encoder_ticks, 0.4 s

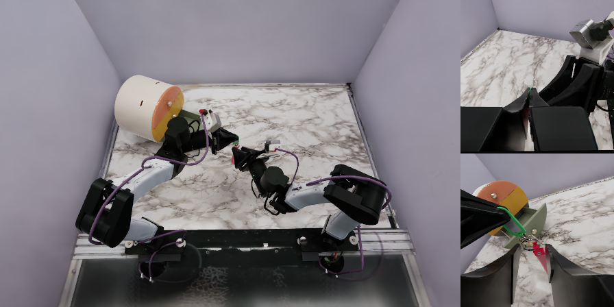R joints 59 93 28 72 38 24, 285 0 188, 93 36 8, 36 -81 -47, 38. L joints -27 79 42 37 46 0, 295 24 251, 30 -95 -1, -95 -30 2, 2. Camera -173 44 954, 50 -1 -87, -2 -100 0
2722,3108,2367,2872,2475,2317,38,1736,2947,2522,2465,2571,2047,2

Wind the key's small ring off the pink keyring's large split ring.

2732,3146,2406,2878,2519,2318,39,1736,2947,2522,2465,2571,2047,0
